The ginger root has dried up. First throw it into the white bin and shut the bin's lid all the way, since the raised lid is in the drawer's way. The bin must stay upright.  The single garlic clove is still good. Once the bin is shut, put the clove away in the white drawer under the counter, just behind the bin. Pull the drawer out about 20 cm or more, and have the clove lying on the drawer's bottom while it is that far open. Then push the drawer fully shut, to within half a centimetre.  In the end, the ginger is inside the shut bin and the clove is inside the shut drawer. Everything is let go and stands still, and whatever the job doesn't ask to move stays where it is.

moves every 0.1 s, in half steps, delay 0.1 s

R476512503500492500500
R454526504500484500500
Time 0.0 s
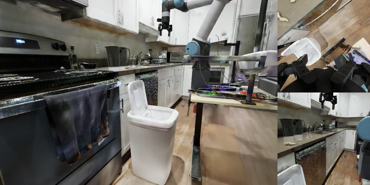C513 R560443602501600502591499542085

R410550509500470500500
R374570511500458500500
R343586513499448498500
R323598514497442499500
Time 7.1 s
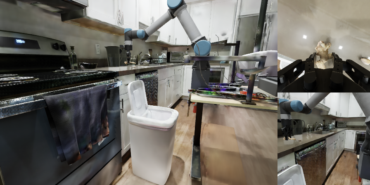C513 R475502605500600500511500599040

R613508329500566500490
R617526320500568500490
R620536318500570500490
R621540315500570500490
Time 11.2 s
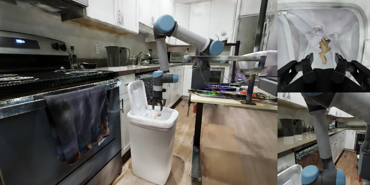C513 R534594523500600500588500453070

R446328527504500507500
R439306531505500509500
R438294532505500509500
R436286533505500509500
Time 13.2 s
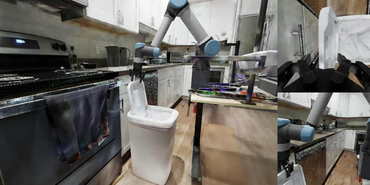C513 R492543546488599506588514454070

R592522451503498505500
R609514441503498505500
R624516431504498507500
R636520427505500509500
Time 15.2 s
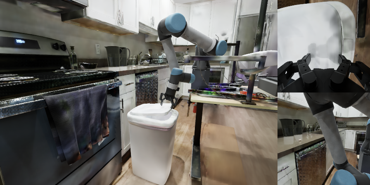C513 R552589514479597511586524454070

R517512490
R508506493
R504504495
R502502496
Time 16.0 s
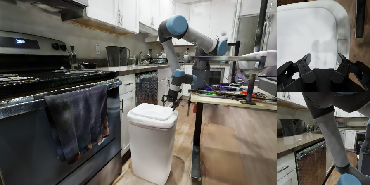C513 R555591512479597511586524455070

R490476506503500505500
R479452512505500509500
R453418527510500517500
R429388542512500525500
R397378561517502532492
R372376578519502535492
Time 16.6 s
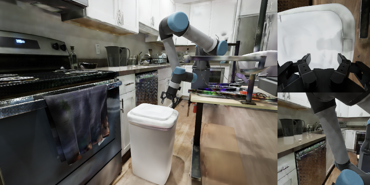C513 R549581516472595515584532456070

R356382590520502537486
R343386597520502537486
R339390602521502539485
R336390604521502539488
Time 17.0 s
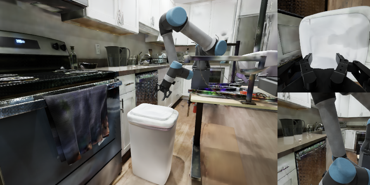C513 R532568526458588523578548459058

R334392605521504539486
R332392606521504539488
R334392605520504537486
R337392605520504537488
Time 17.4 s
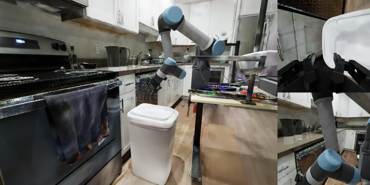C513 R512556538445578530568563463046

R351400597519502535488
R363408590517502532490
R388422573513502527492
R407434562510502522494
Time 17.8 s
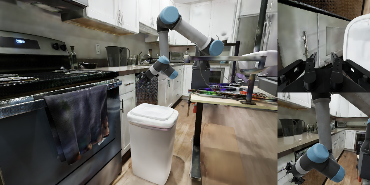C513 R497547548436569536560573467037

R435452543509502516500
R459466529506502510500
R476478519504500507500
R486484511
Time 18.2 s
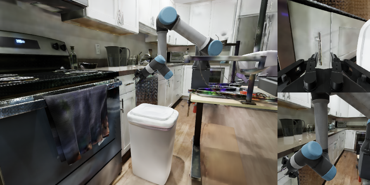C513 R488542553432563538555578469032

R492488507
R494492506
R496494505
R498494504
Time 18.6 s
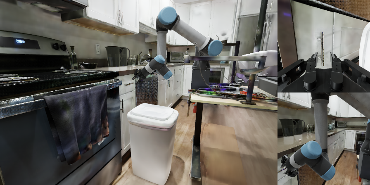C513 R487541554431561539554579470032

R498496501
hold
hold
hold
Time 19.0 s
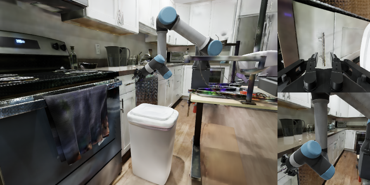C513 R487540554431561539553579470032

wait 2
R488514507
R473526513
R459538522
R449548528499502498500
R452548528
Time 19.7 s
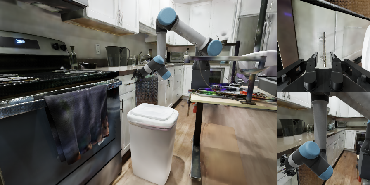C513 R484541555431561539553579470032

R457546525
R463542524
R468538521
R479532515
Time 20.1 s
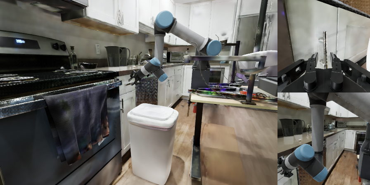C513 R478545558431561539553579469032

R487524510
R494518506
R499514503
R502512503
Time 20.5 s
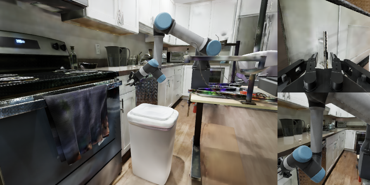C513 R476547560431561539553579469032

R504512502
R504510502
R503508501
R501506502
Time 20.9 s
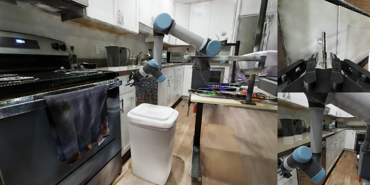C513 R476548560431561539553579469032

R502502499500500500488
R502500499500500500488
R503498498500500500481
R504498495500500500481
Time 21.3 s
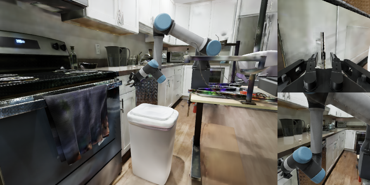C513 R476549560432562539554579469025

R504498495500500500481
R506496494500500500486
R506496494500500500484
R508494493500500500487
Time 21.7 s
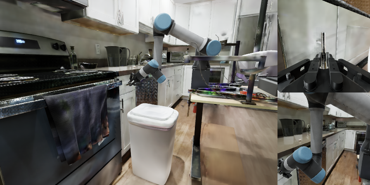C513 R476549560432561539553579469012

R518494487500500500489
R527494482500500500489
R547494470500500500489
R565494461
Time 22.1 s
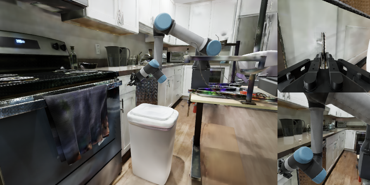C513 R479549559432562539553579469011

R586494449
R603494439
R615494432
R622494428
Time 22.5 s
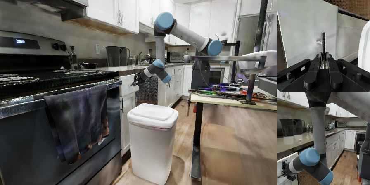C513 R489549553432562539554579469011

R626494426
R628494425
R628494425
R628494425
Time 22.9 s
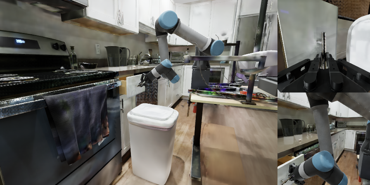C513 R502549545432562540554579469011

R623494425
R620494427
R604494436
R589494446
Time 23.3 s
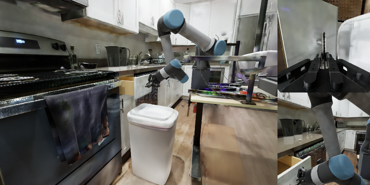C513 R517549537432562540554579469011

R563494461
R539494472
R520494483
R510494489
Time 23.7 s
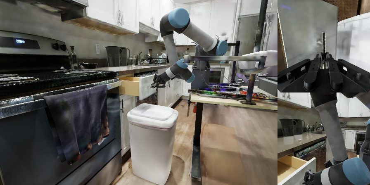C513 R526549532432562540554579469011

R505494492
R501494495
R500494496
R500494496
R500494496
R503496494499498503521
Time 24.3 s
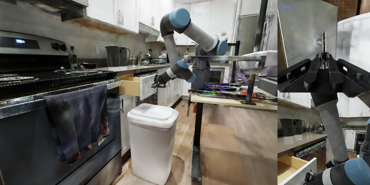C513 R527549532432562540554579470011

R505496492499500503521
R519478484499500503521
R531460477498500501521
R538428485498498497517
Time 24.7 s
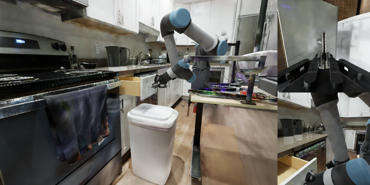C513 R528548531432562539553579469030

R540402493495496491500
R536368514493496483500
R530340531491494477500
R517326560488492472500
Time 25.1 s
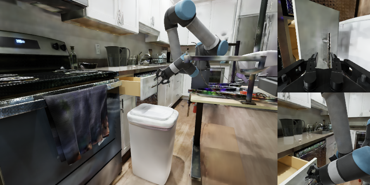C513 R532535530434565537557576469032

R507322582486492469500
R487342617484490465500
R470366643484490461500
R453400665484490461500
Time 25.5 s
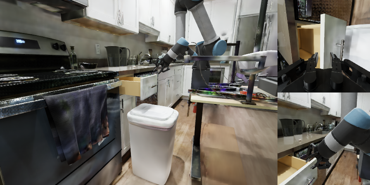C513 R532517538441574532567567467032

R439428680485490462500
R431448689484490465500
R425462695484492465500
R419468698485492467505
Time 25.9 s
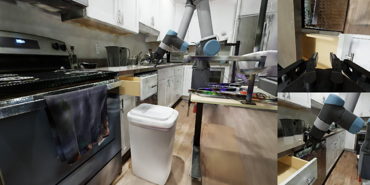C513 R525508559453585524578553467032

R418472699485492467505
R416474700485492467507
R416474700483492468507
R416474700483492468505
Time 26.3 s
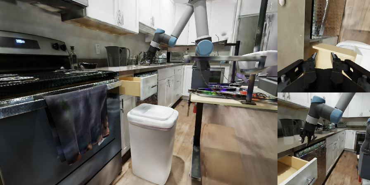C513 R515505582465592518586539467036

R416476700485492467500
R416478700485492467500
R416478700485492467500
R419480698485492467500
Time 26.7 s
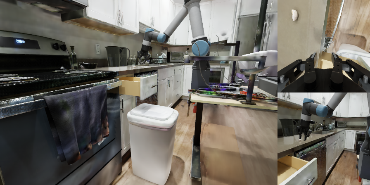C513 R503502608479597510592523468040

R420480696485492467500
R429482679486492469500
R436484663487492470500
R448486633489494477500
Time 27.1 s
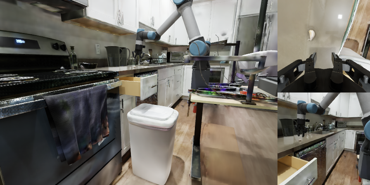C513 R494500628490599505595511470040

R459490608491496480500
R474494574495496487500
R486496548497498490500
R493498527
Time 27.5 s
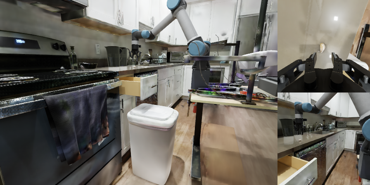C513 R488498641498600501596502472040

R499500514
R501502509
R503502505
R503502505
